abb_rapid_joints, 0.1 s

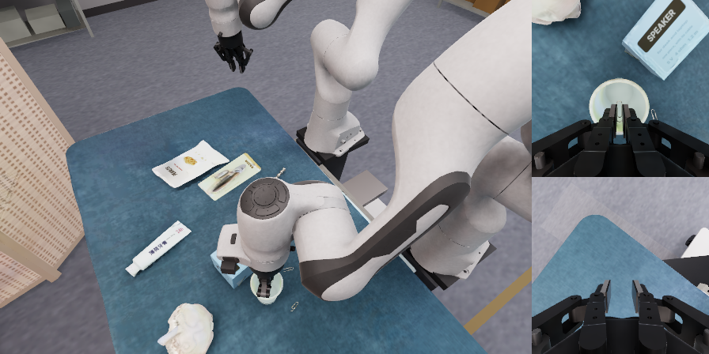R joints -12 -35 -40 -159 -42 120 77, 183 -543 213, -19 -13 -97, -60 80 1, 26. L joints 9 8 -27 -141 7 147 -30, 457 104 117, -1 0 -100, -60 -80 0, 7. Camera 581 306 795, -32 -53 -79, -86 52 0
T_ROB_R: MoveAbsJ [-12.1,-35.4,-39.9,-159.1,-41.7,120.4,77.1], vmax, fine, tool0;
T_ROB_R: g_MoveTo 25.6;
T_ROB_L: MoveAbsJ [9.1,7.7,-26.5,-140.9,6.6,147.2,-30.4], vmax, fine, tool0;
T_ROB_L: g_MoveTo 6.7;

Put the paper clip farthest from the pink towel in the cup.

T_ROB_L: MoveAbsJ [8.5,10.4,-25.5,-141.0,9.3,150.0,-32.3], vmax, fine, tool0;
T_ROB_L: g_MoveTo 0.3;
